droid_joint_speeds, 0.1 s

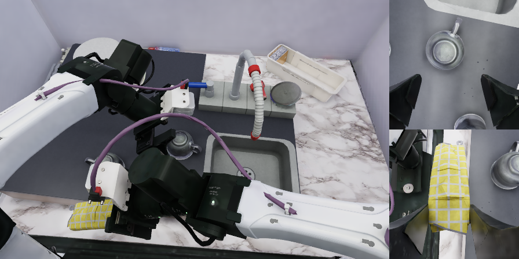R joints 70 94 68 -7 -15 -10, 122 147 178, 2 85 -53, 100 -2 -1, 58. L joints -26 99 86 -56 34 52, 310 81 167, 1 -62 -78, -99 -9 6, 87. Camera 3 1 695, 52 1 -85, 1 -100 0

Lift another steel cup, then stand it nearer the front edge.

[0.00, 0.00, 0.00, 0.00, 0.00, 0.00, 0.81, -0.02, 0.02, 0.00, 0.04, 0.01, 0.00, 0.00]
